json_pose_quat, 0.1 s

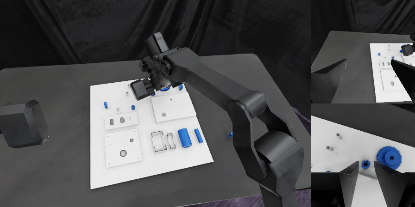R 539 -52 53, 43 16 -89, 34 -94 0, 30. L 348 246 280, 77 -2 -64, -1 -100 2, 86. Camera 171 22 537, 51 -12 -85, -18 -98 4
{"right": {"position": [0.539, -0.052, 0.053], "rotation": [0.043, -0.957, -0.169, -0.230], "gripper": 0.030}, "left": {"position": [0.348, 0.246, 0.280], "rotation": [0.010, 0.904, 0.001, 0.427], "gripper": 0.086}}

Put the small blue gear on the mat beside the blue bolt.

{"right": {"position": [0.539, -0.052, 0.041], "rotation": [0.042, -0.958, -0.166, -0.230]}, "left": {"rotation": [0.010, 0.904, 0.002, 0.427]}}
